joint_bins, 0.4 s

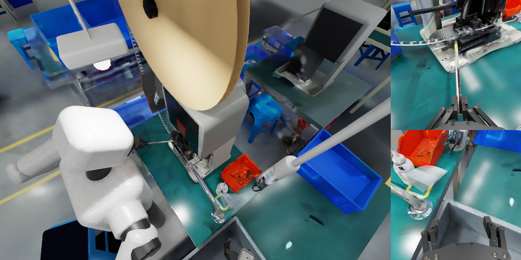R joints -55 24 57 -118 23 23 59, 257 -434 152, 75 31 -59, 39 -92 1, 72. L joints 73 9 -29 -126 -18 -12 -43, 195 261 79, 80 -45 -40, -50 -87 0, 6. Camera 109 -334 1049, 32 43 -84, 80 -60 0

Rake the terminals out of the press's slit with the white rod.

128 128 128 128 128 128 128 255 117 131 136 124 135 142 136 0
